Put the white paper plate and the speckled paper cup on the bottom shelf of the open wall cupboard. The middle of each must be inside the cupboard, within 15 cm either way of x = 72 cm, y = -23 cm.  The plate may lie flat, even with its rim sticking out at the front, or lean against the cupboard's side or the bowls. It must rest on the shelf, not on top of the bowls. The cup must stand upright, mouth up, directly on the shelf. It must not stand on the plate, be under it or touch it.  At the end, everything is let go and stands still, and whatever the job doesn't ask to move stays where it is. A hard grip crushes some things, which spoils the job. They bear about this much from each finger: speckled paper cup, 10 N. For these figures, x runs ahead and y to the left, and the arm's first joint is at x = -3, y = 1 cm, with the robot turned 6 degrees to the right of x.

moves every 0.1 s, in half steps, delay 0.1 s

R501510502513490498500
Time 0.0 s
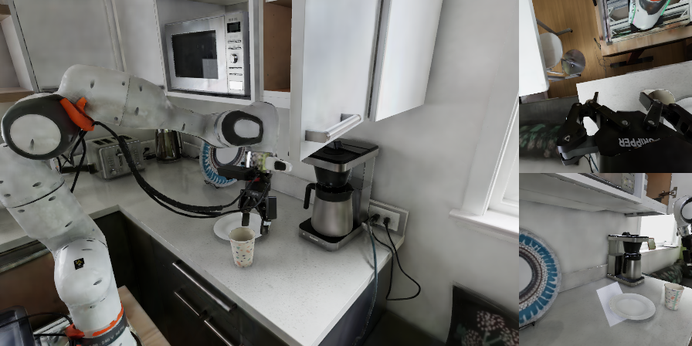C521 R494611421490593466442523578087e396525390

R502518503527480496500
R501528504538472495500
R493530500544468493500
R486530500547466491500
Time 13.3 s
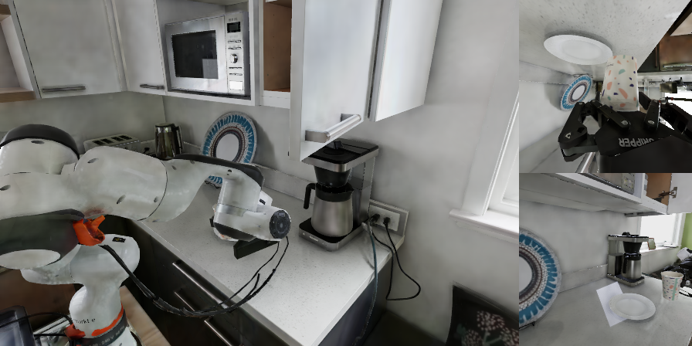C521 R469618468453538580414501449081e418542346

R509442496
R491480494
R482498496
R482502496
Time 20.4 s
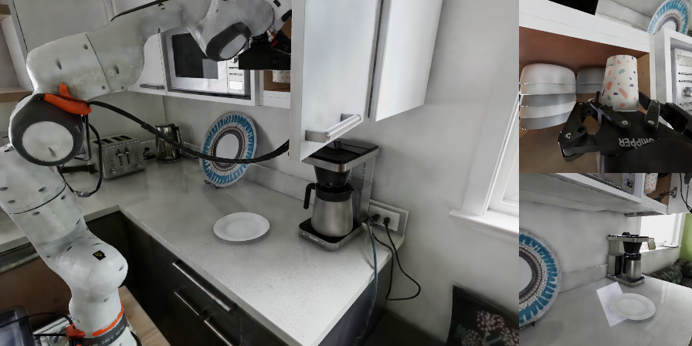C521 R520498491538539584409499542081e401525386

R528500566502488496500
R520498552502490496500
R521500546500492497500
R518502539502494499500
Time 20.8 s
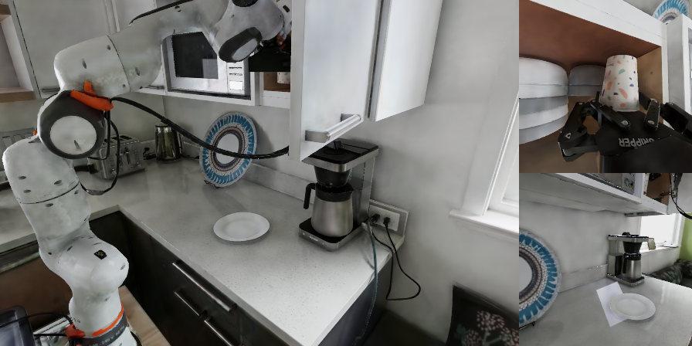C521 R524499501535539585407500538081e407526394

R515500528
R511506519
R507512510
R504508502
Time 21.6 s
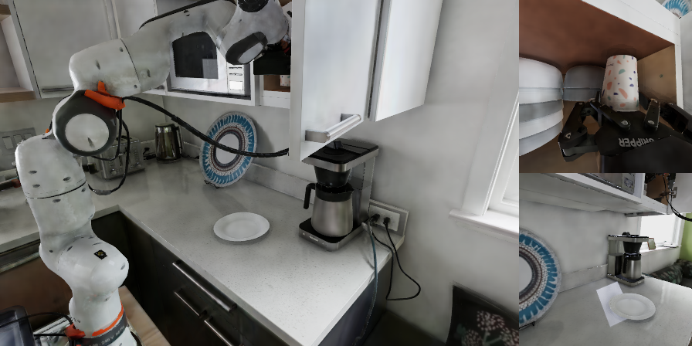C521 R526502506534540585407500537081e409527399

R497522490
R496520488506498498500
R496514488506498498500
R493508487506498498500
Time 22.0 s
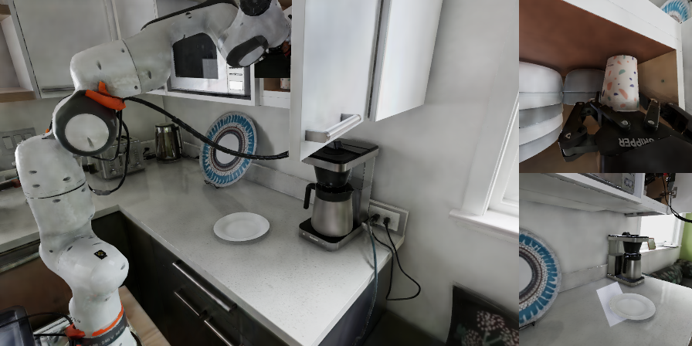C521 R527504506533541585407500536081e409527399

R493504487507498500500
R493502487509500499500
R493502487509500499500
R492506489506498498500
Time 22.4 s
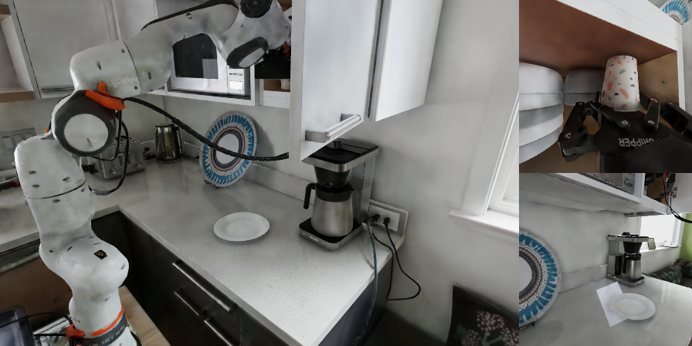C521 R527504506533540586407500536081e409526398

R491506494
R493506497
R497504502
R501502504
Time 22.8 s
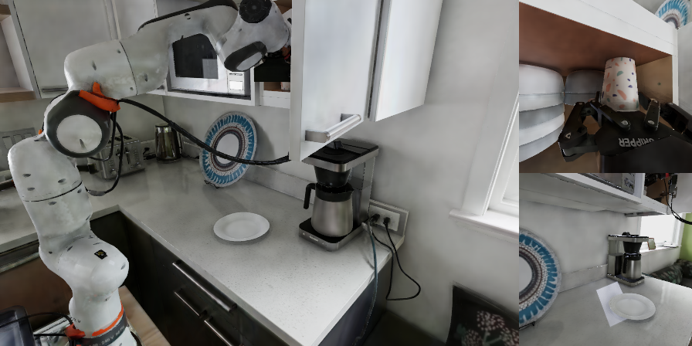C521 R526505504533538587406500535081e407526396

R502500503
R504498502
R504498502
R504498502
R504498502
R504498502
R506498501
R506498501
R504498502500502500506
R504498502500502500506
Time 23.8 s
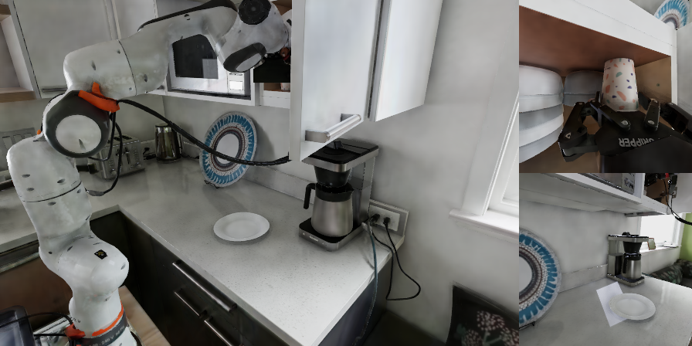C521 R525505504533537587406500535081e407526395

R504498502500502500505
hold
hold
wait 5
R499510496
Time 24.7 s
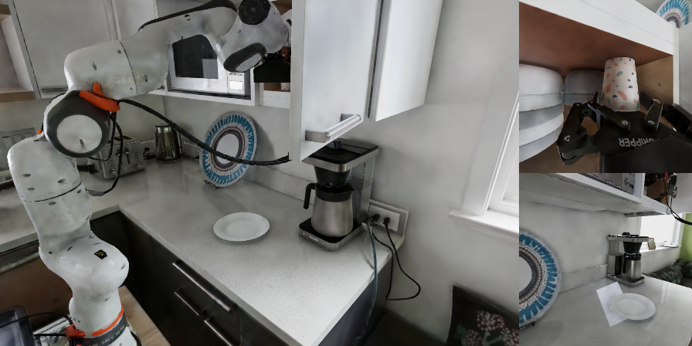C521 R526505505533537587407500536087e407526396

R495522493
R490526483
R484530474
R474526457
R464520442
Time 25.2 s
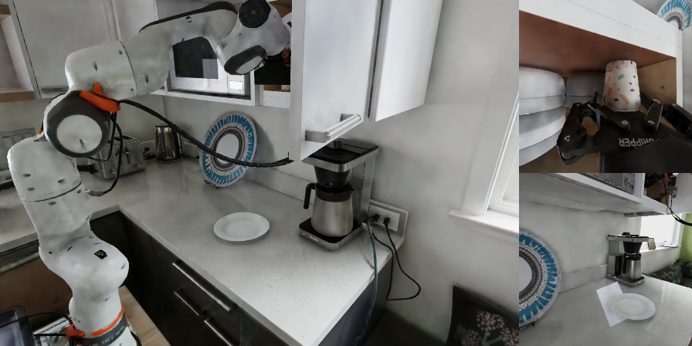C521 R527507504534537586407500537087e407526395

R453516420
R445514409
R442516409497494500500
R450518433497494500500
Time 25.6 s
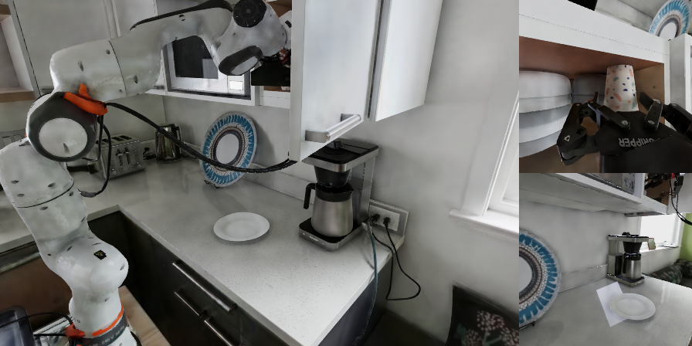C521 R525506496535537586408499538087e403525389

R452524443496492498500
R453528452494492499500
R457528454494492499500
R460526457494492499500
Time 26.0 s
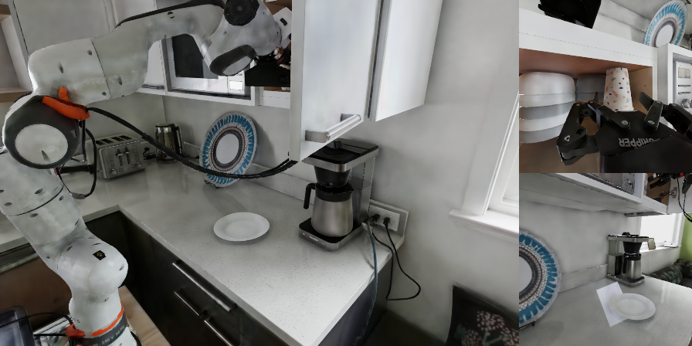C521 R522506488536536586408499539087e399525383

R462524461494492499500
R462524464494492499500
R462524468496492501500
R462524468496492501500
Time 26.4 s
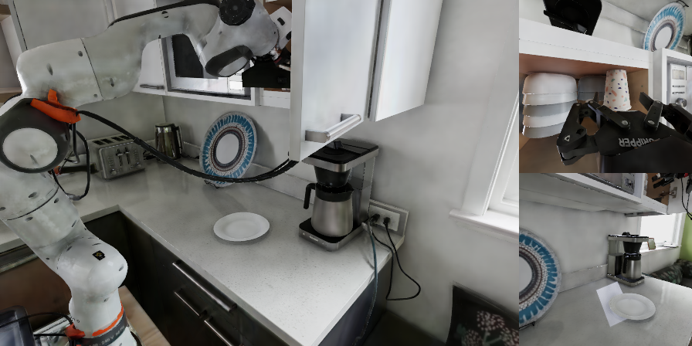C521 R520506484536536586408499539087e397526380

R465524468494492499500
R466524473494492499500
R468524479493492500500
R470524482493492500500
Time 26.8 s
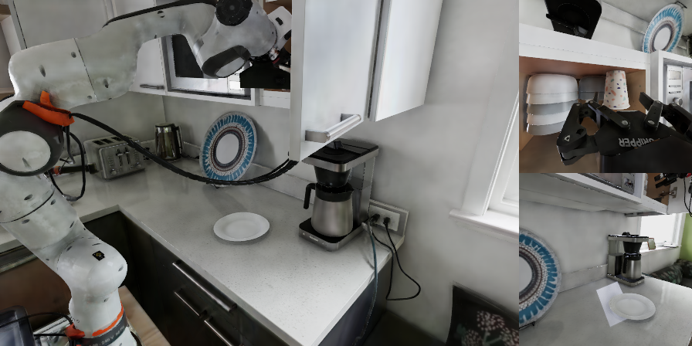C521 R519506482536535586408499539087e396526378

R472524485493492500500
R473524487496494501500
R475522489496494501500
R477518489496494501500
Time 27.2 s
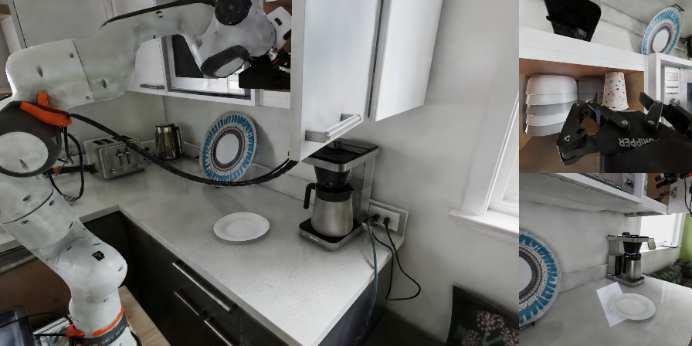C521 R518507481535537586407499538087e395526377

R483512490
R491506494
hold
hold
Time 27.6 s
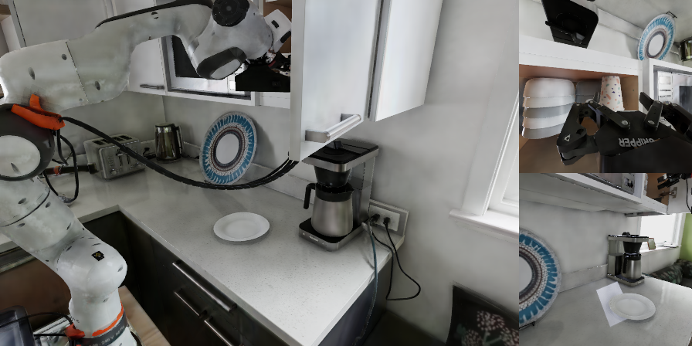C521 R515509479533538587407500535087e393526375

R504500502
R505498504
R506498501
R506498501
R506498501
R506498501
R506498501
R506498501
R491524509493504497460
R479550515488506494460
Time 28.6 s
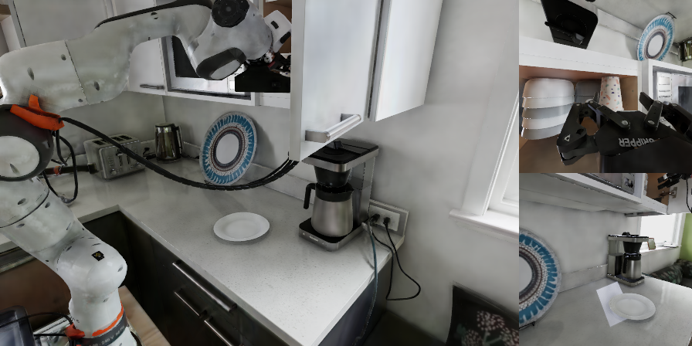C521 R515510480533538586406500535086e393526374

R465572520481508491460
R467564516485508493466
R458566510487508495475
R455570505487510492485
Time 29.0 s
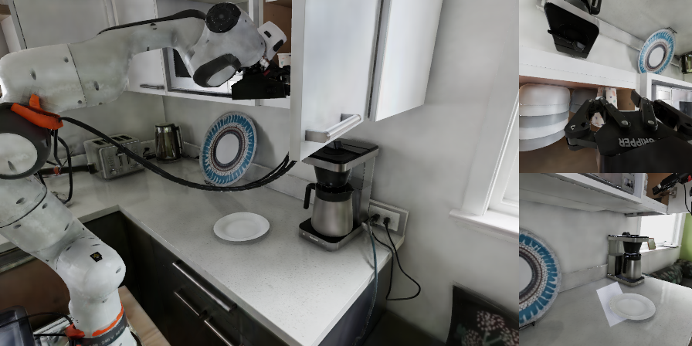C521 R512519483535546582407508536051e390526375

R449578504484512492494
R455564503488510494500
R454566504488510494500
R455568503487512492500
